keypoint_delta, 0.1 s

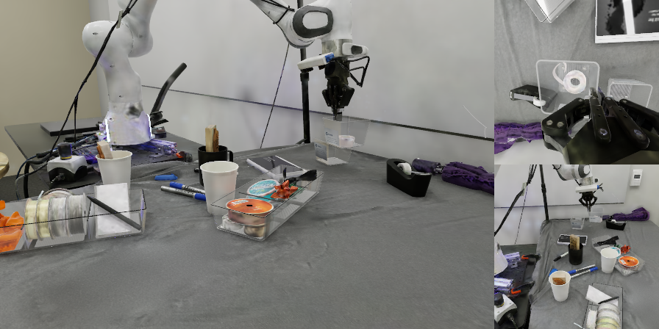R 272 179 1095, 4 99 -14, -37 14 92, 3. Camera 353, 0 29 96, 100 0 0

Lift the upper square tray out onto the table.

R508530468501500506504499497
